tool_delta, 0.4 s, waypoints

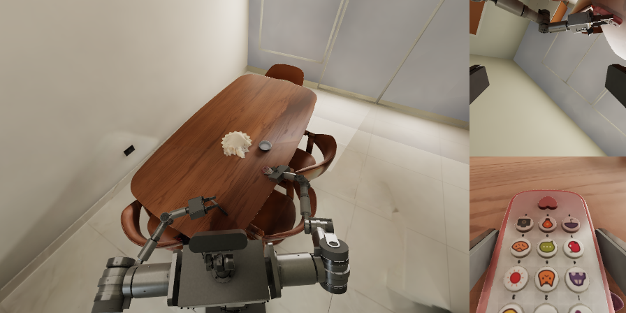R 230 1267 854, -58 56 59, 71 -1 71, 67. L -149 1087 519, 95 0 32, -28 50 82, 80. Camera 1295, -2 78 62, 100 3 0

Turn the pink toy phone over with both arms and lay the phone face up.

R496499503501500500494 L500500500
